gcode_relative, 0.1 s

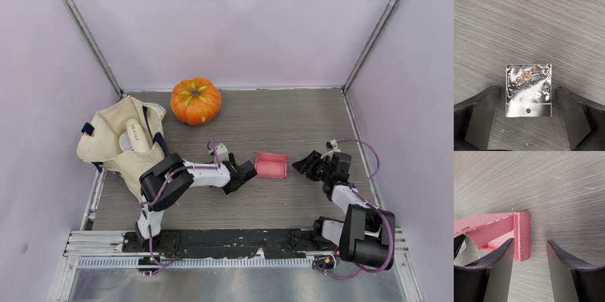R 278 -267 57, 77 34 -54, -9 -78 -62, 40. L 279 62 20, 72 35 -60, 42 -91 -2, 76. Camera -168 12 962, 50 1 -87, -1 -100 -2

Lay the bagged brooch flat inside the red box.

T1 G91 G1 X0.0 Y0.0 Z0.0 A0.0 B0.0 C0.0 S40.0
T2 G91 G1 X0.0 Y0.1 Z-0.5 A0.0 B0.0 C0.0 S75.7
